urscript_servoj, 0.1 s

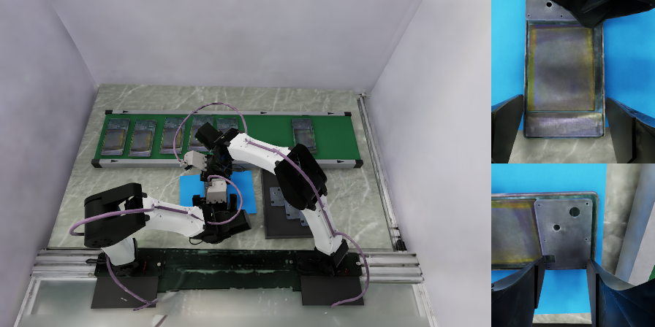R joints 49 125 98 -49 -11 -42, 287 37 30, -1 30 -96, 100 3 0, 44. L joints -76 98 45 -22 -54 -70, 183 50 23, 81 5 -58, 6 -100 -1, 80. Camera -181 -15 962, 49 -3 -87, -1 -100 3
servoj([0.8530, 2.1872, 1.7062, -0.8610, -0.1982, -0.7345]) # right
rq_move(125) # right
servoj([-1.3199, 1.7059, 0.7840, -0.3819, -0.9433, -1.2208]) # left
rq_move(17) # left

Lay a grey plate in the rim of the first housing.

servoj([0.8518, 2.1839, 1.7053, -0.8642, -0.1929, -0.7377]) # right
rq_move(138) # right
servoj([-1.3208, 1.7056, 0.7879, -0.3943, -0.9303, -1.2212]) # left
rq_move(72) # left
